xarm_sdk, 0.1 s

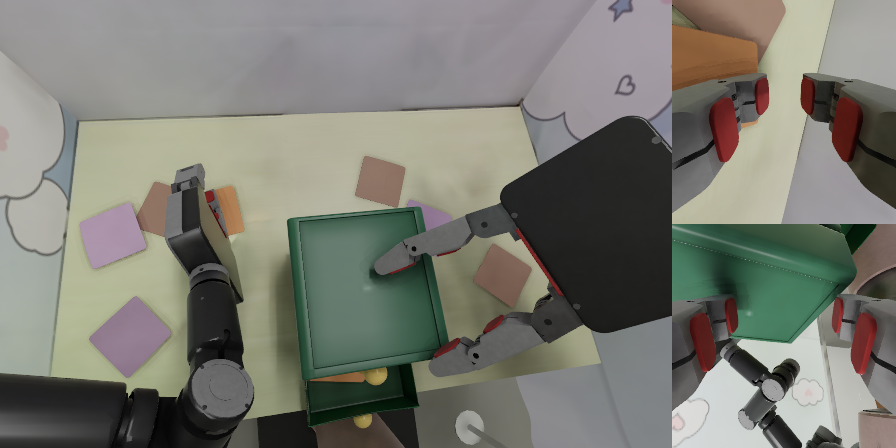R 274 -36 246, -26 61 -75, -94 -33 6, 106. L 542 261 49, 75 21 -62, 60 17 78, 40. Camera 285 102 629, 26 -14 -95, -11 -99 12
right.set_servo_cartesian([273.8, -36.1, 246.3, 175.7, 41.4, -73.3])
right.set_gripper_position(847)
left.set_servo_cartesian([542.1, 260.7, 49.0, 128.6, 0.2, 105.6])
left.set_gripper_position(322)

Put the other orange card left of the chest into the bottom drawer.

right.set_servo_cartesian([273.7, -36.1, 246.3, 175.7, 41.4, -73.3])
right.set_gripper_position(846)
left.set_servo_cartesian([541.6, 260.6, 45.5, 128.6, 0.1, 105.6])
left.set_gripper_position(304)
